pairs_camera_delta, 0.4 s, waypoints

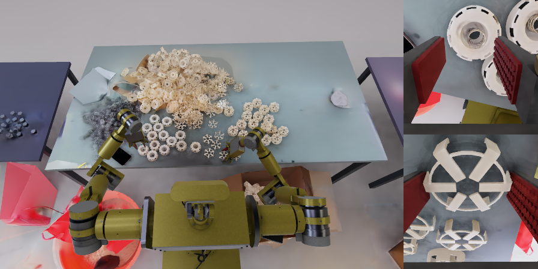R 133 127 1459, -41 39 82, -10 88 -46, 62. L -360 67 1413, -2 45 89, 96 -25 14, 41. Camera 1367, 0 -46 -89

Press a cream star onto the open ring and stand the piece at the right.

R: position x=+0 y=-2 z=-4 grip=-41 | L: position x=+0 y=+3 z=+3 rotation rx=-0.3 ry=+0.8 rz=-0.1 grip=+1
